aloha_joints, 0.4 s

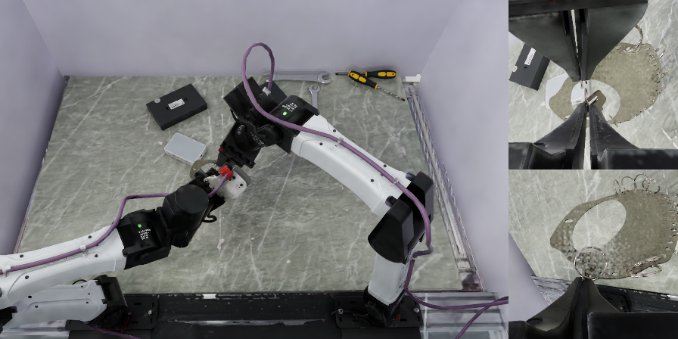R joints 47 104 105 -57 -2 74, 279 55 232, 35 43 -84, -33 -78 -53, 1. L joints -62 60 40 -1 -38 20, 244 77 221, 88 -38 -27, -47 -71 -52, 3. Camera -177 10 952, 51 -3 -86, -1 -100 3
[-1.087, 1.044, 0.690, -0.012, -0.656, 0.350, 0.03, 0.821, 1.814, 1.825, -1.001, -0.036, 1.284, 0.02]

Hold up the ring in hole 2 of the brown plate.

[-1.087, 1.044, 0.690, -0.012, -0.657, 0.350, 0.00, 0.816, 1.815, 1.825, -1.007, -0.037, 1.288, 0.00]
